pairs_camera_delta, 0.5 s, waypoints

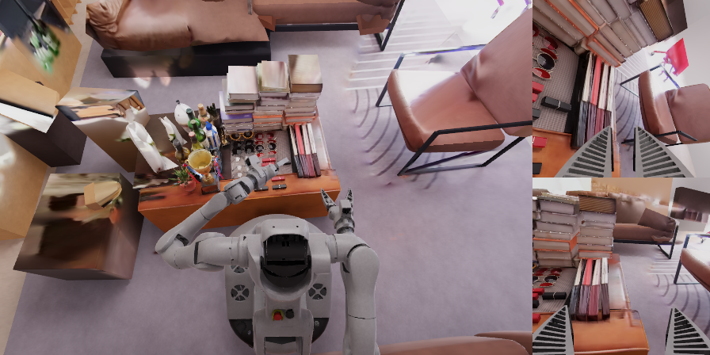R 326 60 1292, 2 -66 75, 100 -2 -5, 119. L 83 -75 1313, 61 -38 70, 58 -38 -72, 26. Camera 1383, -1 -46 -89

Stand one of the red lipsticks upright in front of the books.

R: grip=-1 | L: position x=-96 y=-2 z=+210 rotation rx=-58.0 ry=-12.1 rz=-42.7 grip=+1
